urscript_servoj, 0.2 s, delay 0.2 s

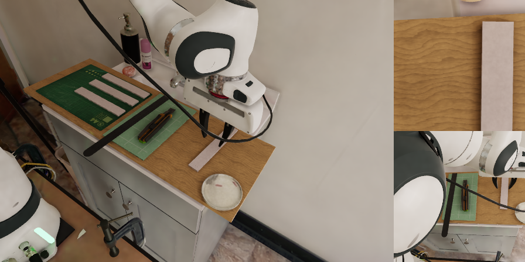R joints -22 3 -8 -142 -1 145 22, 404 -240 57, 0 1 -100, -9 -100 -1, 46. Camera -36 -420 533, 63 34 -70, 53 -85 7
servoj([-0.3817, 0.0525, -0.1470, -2.4715, -0.0190, 2.5259, 0.3852])
rq_move(111)

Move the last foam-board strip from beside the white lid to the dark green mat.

servoj([-0.3830, 0.1402, -0.1461, -2.4519, -0.0061, 2.5938, 0.3744])
rq_move(112)
